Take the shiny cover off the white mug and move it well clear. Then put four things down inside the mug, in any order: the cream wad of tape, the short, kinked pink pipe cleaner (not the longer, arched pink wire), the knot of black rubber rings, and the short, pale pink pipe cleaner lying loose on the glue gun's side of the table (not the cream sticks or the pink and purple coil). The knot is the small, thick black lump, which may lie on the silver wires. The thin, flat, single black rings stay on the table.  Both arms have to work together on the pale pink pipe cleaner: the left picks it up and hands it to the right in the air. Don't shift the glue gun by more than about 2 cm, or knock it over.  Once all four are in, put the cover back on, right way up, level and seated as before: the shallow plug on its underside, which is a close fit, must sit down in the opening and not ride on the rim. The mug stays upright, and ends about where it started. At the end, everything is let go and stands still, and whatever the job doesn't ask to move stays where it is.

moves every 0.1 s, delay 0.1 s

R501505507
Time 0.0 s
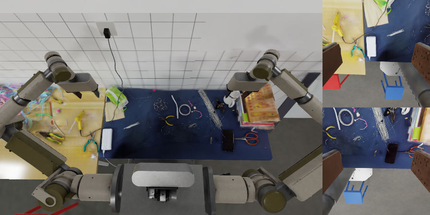C568 R593704345497600499600503499084 L406702345502600501600498504084

R505521527500501504500 L498498501
R511542551500502506500 L498498501
R522565565499503505500
R535587568499503502500
R549604561500503499500
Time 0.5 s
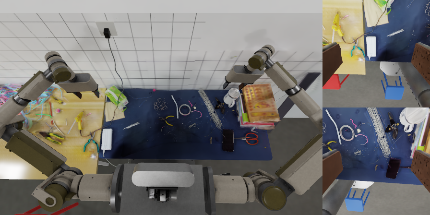C568 R602728373491600502600509499084 L406702345502600501600498504084

R559609547500502496500
R560604527498501493500
R554588511497500493500
R534553500497500496500
R516523496
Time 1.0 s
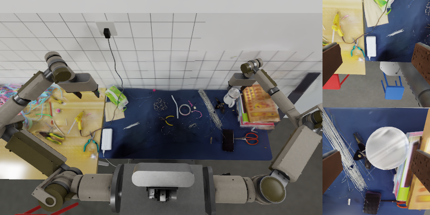C568 R627773388500600501600500500084 L406702345502600501600498504084

R507507497
R505503498
R504502498
R503501499
R502501499
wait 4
R501504500
R502508500
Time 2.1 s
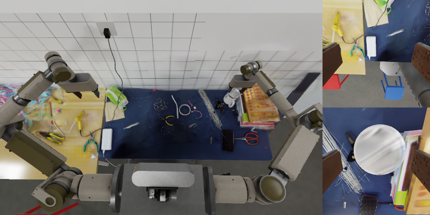C568 R628775388500600500600500499084 L406702345502600501600498504084

R503508500
R503507500
R502506500
R501506500
R501506500
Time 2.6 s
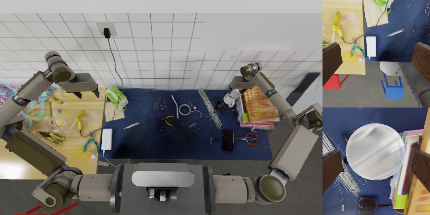C568 R629779388500600500600500499084 L406702345502600501600498504084

R500506500
R500505500
R500504500
R500504500
R500503500
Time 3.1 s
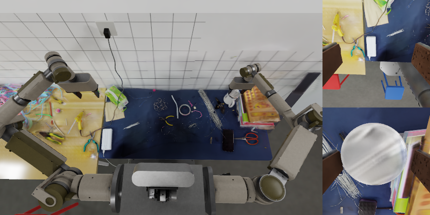C568 R630781388500600500600500499084 L406702345502600501600498504084

R500503500
R500503500
R500503499
R500502500
R500502500
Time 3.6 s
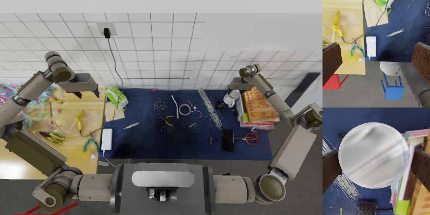C568 R629783388500600500600500499084 L406702345502600501600498504084

R500502500
R500503500
R500503500
R500502500
R500502500
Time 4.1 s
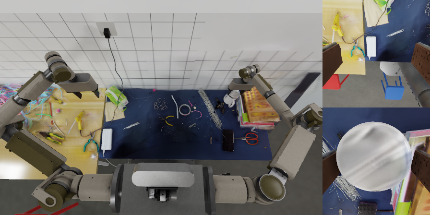C568 R629784388500600500600500499084 L406702345502600501600498504084

R500503500
R500502500
R500501500
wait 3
R501500500500500500495
R500500500500500500495
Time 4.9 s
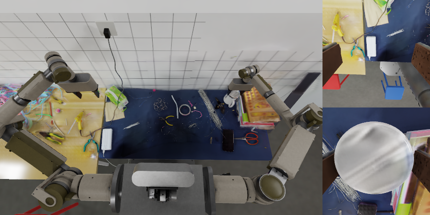C568 R629785388500600500600500499081 L406702345502600501600498504084

R500500500500500500490
R500500500500500500490
R500500500500500500490
R500500500500500500495
R500500500500500500495
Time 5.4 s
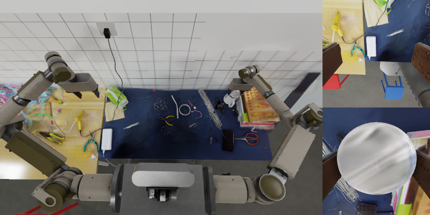C568 R629785388500600500600500499076 L406702345502600501600498504084

R500491500500500500495
R500482500500500500505
R492470491
R484462482
R482458481
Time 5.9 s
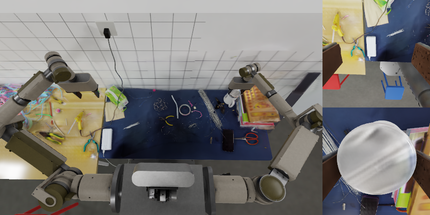C568 R625774384500600500600500499076 L406702345502600501600498504084

R482458481
R490475489
R499494498
hold
hold
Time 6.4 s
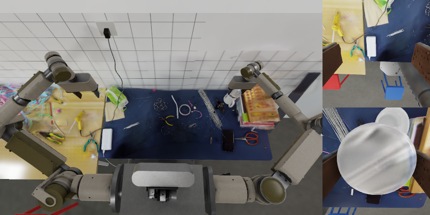C568 R621763379500600500600500499076 L406702345502600501600498504084

hold
R497508496500500499500
R487528486499500497500
R475551471498500494500
R461566455499500494500
R449573441499499496500
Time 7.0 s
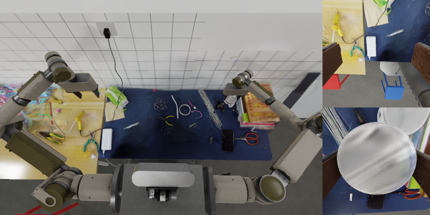C568 R611781368507600500600493497076 L406702345502600501600498504084

R441570429499498500500
R436559424500498503500
R442542428500499505500
R450528438499499506500
R469515460499499505500
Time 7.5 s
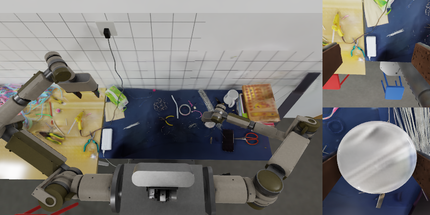C568 R581808333502600500600498498076 L406702345502600501600498504084

R488506483
R499501496
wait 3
R500501500
R500502500
R500503500
R500503500
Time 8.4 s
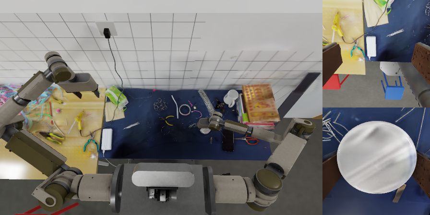C568 R577810329499600500600501500076 L406702345502600501600498504084

R500503500
R500503500
R500502500
R500502500
R500503500
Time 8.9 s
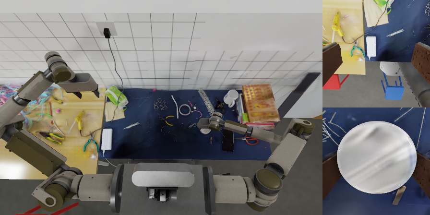C568 R577811329500600500600500499076 L406702345502600501600498504084

R500503500
R500502500
R500503500
R500503500
R500502500
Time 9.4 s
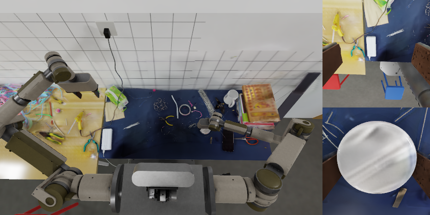C568 R577812330500600500600500499076 L406702345502600501600498504084

R500500500
hold
hold
R500499500
R500498500
hold
R501499500500500500514
R500499500500500500508
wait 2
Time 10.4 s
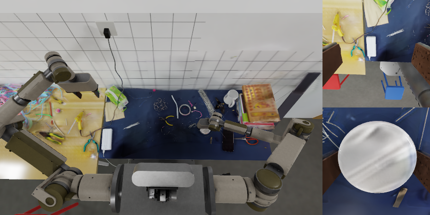C568 R577812329500600500600500499083 L406702345502600501600498504084

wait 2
R500486500
R500472500
R506474510
R511481520
R508489514
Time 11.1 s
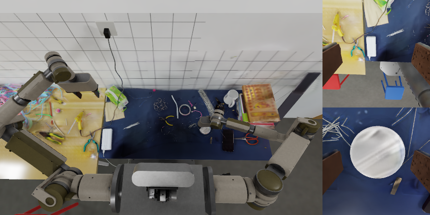C568 R578802333499600500600501500083 L406702345502600501600498504084

R502496505
hold
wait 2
R504503506500504500500
R512509523500515500500
R522515542499527499500
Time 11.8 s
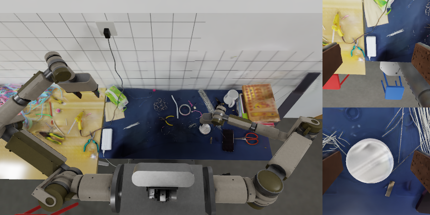C568 R582803338500600500599500489083 L406702345502600501600498504084

R530516553499534499500
R532514553501534500500
R529511545501530500500
R520506529500519500500
R507502512500507500500
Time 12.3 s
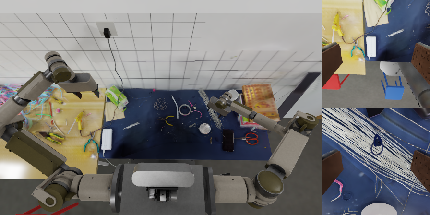C568 R598810362500600500579500439083 L406702345502600501600498504084

R501500503
hold
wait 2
R500501500500500500495
R500502500500500500495
R500502499500500500490
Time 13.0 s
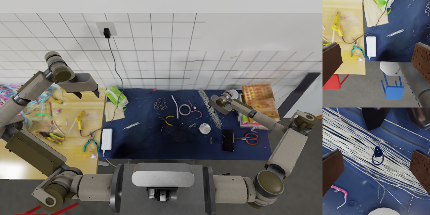C568 R598810362500600500578500438080 L406702345502600501600498504084

R499502499500500500490
R500503500500500500490
R500503500500500500490
R500503499500500500490
R500503499500500500490
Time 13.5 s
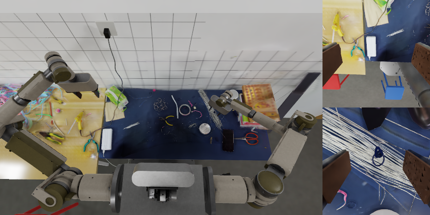C568 R597811362500600500578500438060 L406702345502600501600498504084

R500502500500500500490
R500501500500500500490
R500502500500500500490
R500503500500500500490
R500503500500500500490
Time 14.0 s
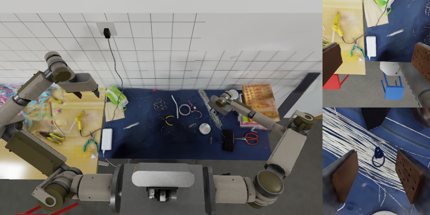C568 R597812362500600500578500438041 L406702345502600501600498504084

R500503500500500500493
R500503500
R500502500
R500502500
R500503500
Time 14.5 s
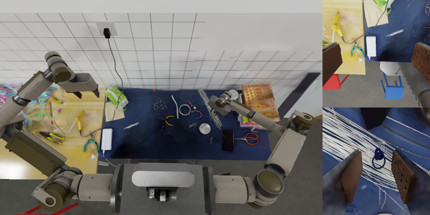C568 R597813362500600500578500437034 L406702345502600501600498504084

R500503499
R500503499
R500503500
R500502500
R500500500
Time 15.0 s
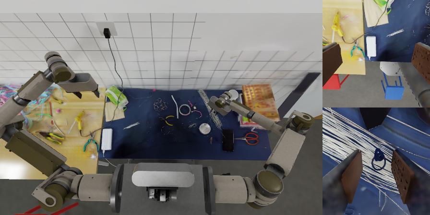C568 R597814362500600500578500437034 L406702345502600501600498504084

hold
R500500500
R500499499
R500498499
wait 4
R501500500500500500495
R500500500500500500495
R500500500500500500492
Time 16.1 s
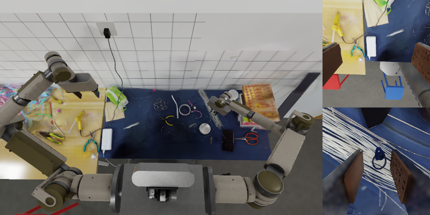C568 R597814362500600500578500438030 L406702345502600501600498504084

R500500500500500500492
R500500500500500500492
R500500500500500500492
R500500500500500500492
R500500500500500500492
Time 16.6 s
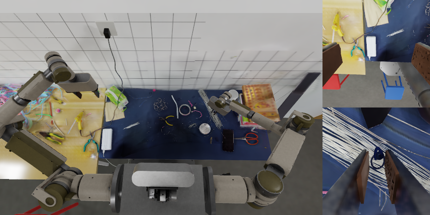C568 R597814362500600500578500438015 L406702345502600501600498504084

R500500500500500500493
R500500500500500500494
R500500500500500500495
R500500500500500500495
R500500500500500500506
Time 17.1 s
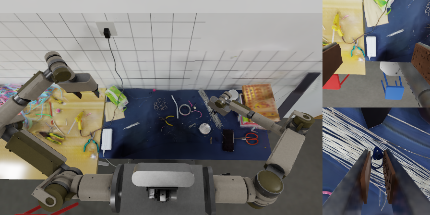C568 R597814362500600500578500438014 L406702345502600501600498504084

hold
hold
hold
R500495500
R500490500
R510474509500496500500
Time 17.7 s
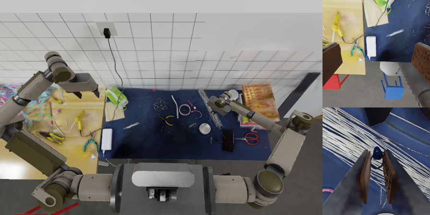C568 R596812362499600500579501438014 L406702345502600501600498504084

R521460518500493500500
R525454523501492500500
R524454523501492500500
R524454523501492500500
R524453523501492500500
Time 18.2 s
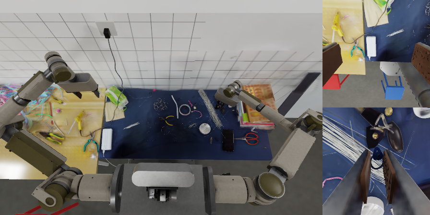C568 R608790371500600500588500452014 L406702345502600501600498504084

R514473514501496500500
R503492505
hold
hold
R504500504500499500500
R513500512500495500500
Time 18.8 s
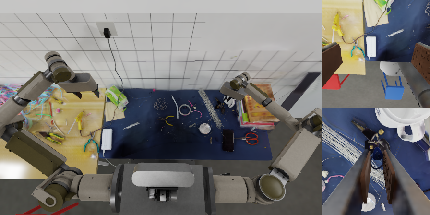C568 R613783375500600500589501455014 L406702345502600501600498504084

R522499521500492500500
R528498526500490500500
R529497526500490500500
R525497521500492500500
R515497513500495500500
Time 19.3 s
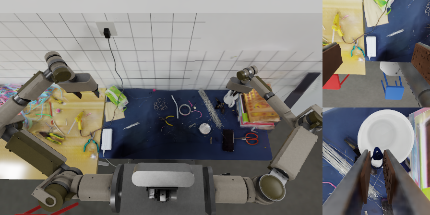C568 R627782387500600500596500472014 L406702345502600501600498504084

R505499505
hold
hold
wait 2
R500506500
R500512500
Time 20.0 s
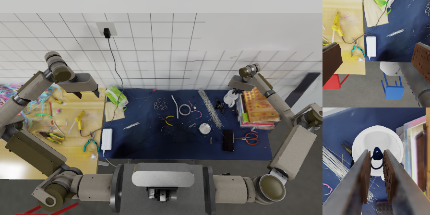C568 R629782388500600500596500473014 L406702345502600501600498504084

R500514500
R500514500
R500515500
R500515499
R500514499
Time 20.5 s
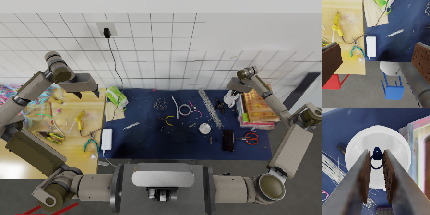C568 R629790388500600500596500473014 L406702345502600501600498504084

R500514500
R500509500
R500508499
R500509500
R500510500
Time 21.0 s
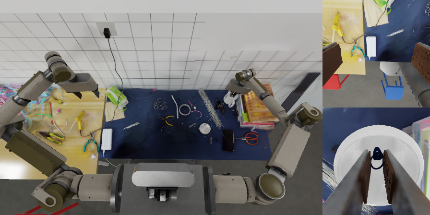C568 R629795388500600500596500473014 L406702345502600501600498504084

R500510500
R500509500
R500507500
R500507499
R500506500
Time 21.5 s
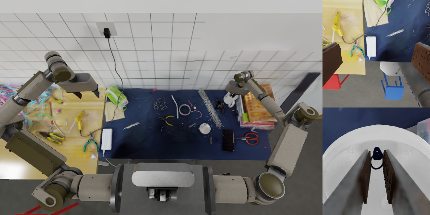C568 R629799389500600500596500473014 L406702345502600501600498504084

R500505500
R500505500
R500505500
R500504500
R500504500
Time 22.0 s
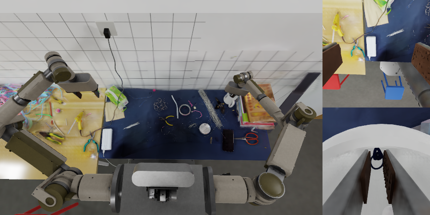C568 R629802389500600500596500473014 L406702345502600501600498504084

R500503500
R500503500
R500503500
R500502499
R500502499
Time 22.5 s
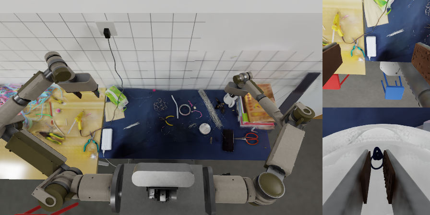C568 R629803389500600500596500473014 L406702345502600501600498504084

R500503500
R500503500
R500503500
R500502500
R500502500
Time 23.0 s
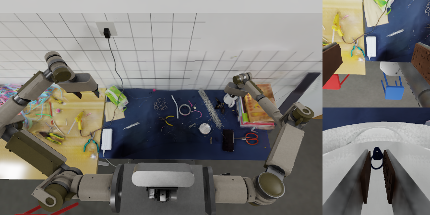C568 R629804389500600500596500473014 L406702345502600501600498504084

R500503500
R500503500
hold
hold
hold
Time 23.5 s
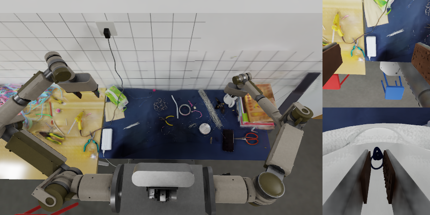C568 R629805389500600500596500473014 L406702345502600501600498504084

hold
R500500500500500500514
R500500500500500500512
hold
hold
hold
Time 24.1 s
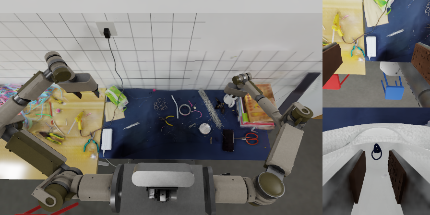C568 R629805389500600500596500473026 L406702345502600501600498504084

hold
R500479501
R500457503
R499450504
R501449503
R485460500501492500500
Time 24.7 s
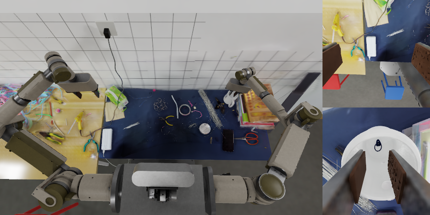C568 R628787389500600500596500474026 L406702345502600501600498504084

R471470498501484500500
R466474496500482500500
R466474496500482500500
R480485498501490500500
R495496500
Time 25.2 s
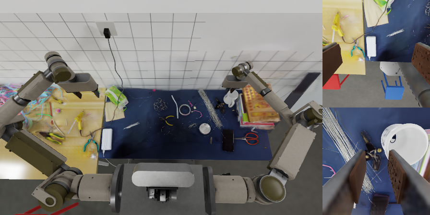C568 R613774387500600500600500501026 L406702345502600501600498504084

hold
hold
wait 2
R488508502500497500500
R458531505499491499500
R422557504499485498500
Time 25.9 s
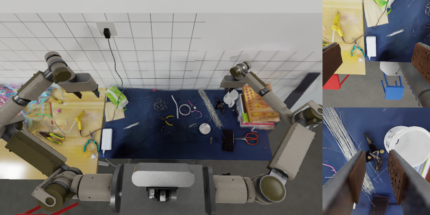C568 R608779389501600501600499506026 L406702345502600501600498504084

R392573494499480499500
R380574482499478501500
R391561474499481502500
R427538478499488502500
R470516489500495501500
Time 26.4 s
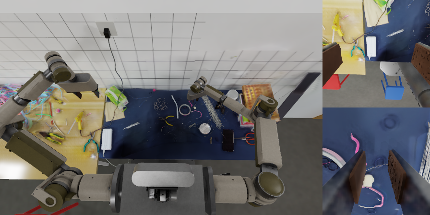C568 R558809383500600500593500536026 L406702345502600501600498504084

R495503497
R501500500
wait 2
R500501500
R501502501
R501502501
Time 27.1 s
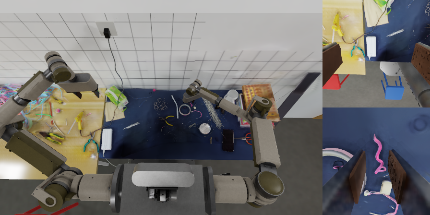C568 R554811382499600501593500538026 L406702345502600501600498504084

R501502501
R500502500
R501502500
R501503501
R501503501
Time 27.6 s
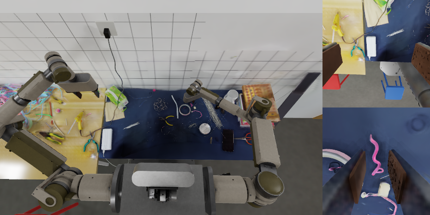C568 R555812383500600501593500538026 L406702345502600501600498504084

R501502501
R501501501
R500502500
R500503500
R500503500
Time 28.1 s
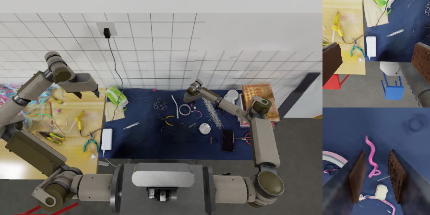C568 R556813383500600501593500538026 L406702345502600501600498504084

R500503500
R500503500
R500502500
R500502499
R500503500
